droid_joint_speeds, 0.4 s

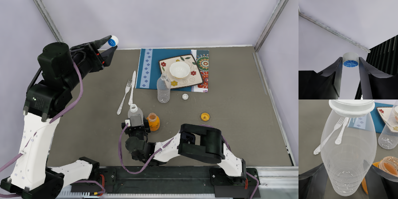R joints 80 124 61 55 73 4, 238 114 97, 99 13 -5, 13 -99 4, 62. L joints -21 67 100 -46 0 -116, 298 158 507, 91 -35 -22, 35 34 87, 29. Camera -162 10 959, 50 5 -86, 1 -100 -5

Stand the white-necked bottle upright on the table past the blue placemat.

[-0.09, -0.22, 0.10, 0.26, -0.08, -0.66, 0.75, 0.00, 0.00, 0.00, 0.00, 0.00, 0.00, 0.79]
